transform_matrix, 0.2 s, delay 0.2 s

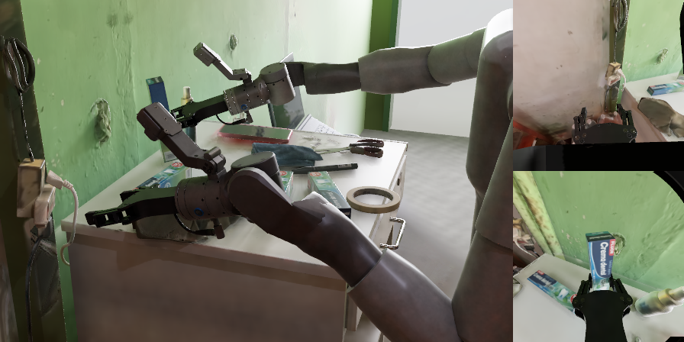R 723 -266 106, 88 36 -32, 41 -91 10, 36. L 570 226 146, 94 -13 -30, -14 -99 0, 72. Camera 76 1012 572, 30 -88 -38, -94 -33 0
right matrix: 0.257 0.410 0.875 0.723 0.218 -0.907 0.361 -0.266 0.941 0.098 -0.323 0.106; gripper: 0.036
left matrix: 0.299 -0.139 0.944 0.570 -0.040 -0.990 -0.133 0.226 0.953 0.002 -0.302 0.146; gripper: 0.072

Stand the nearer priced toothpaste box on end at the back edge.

right matrix: 0.192 0.358 0.914 0.734 0.093 -0.933 0.347 -0.273 0.977 0.019 -0.213 0.108; gripper: 0.026
